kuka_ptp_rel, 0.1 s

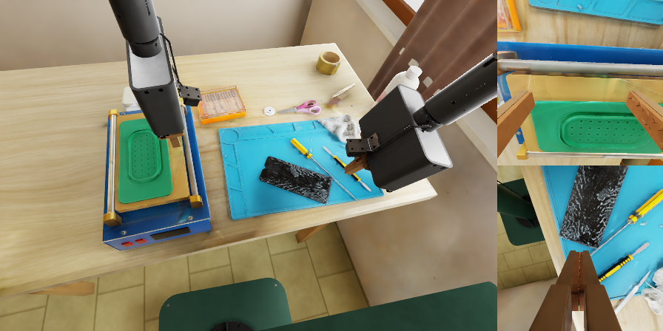R joints 76 79 88 120 13 28 -97, 372 -274 106, 5 26 -97, 98 -21 0, 0. L joints -38 98 -1 -74 -110 93 1, 479 52 150, 0 -1 -100, -99 -12 0, 69. Base. Head -11 60. Camera 190 -11 489, 48 -15 -86, -17 -98 8

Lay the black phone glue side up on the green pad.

R: PTP_REL {A1 -0.55, A2 -0.62, A3 0.33, A4 -0.80, A5 -1.21, A6 1.28, A7 -2.21}
L: PTP_REL {A1 -0.93, A2 0.18, A3 -0.13, A4 -1.64, A5 1.08, A6 -3.63, A7 -8.36}
L: GRIP(45.0)
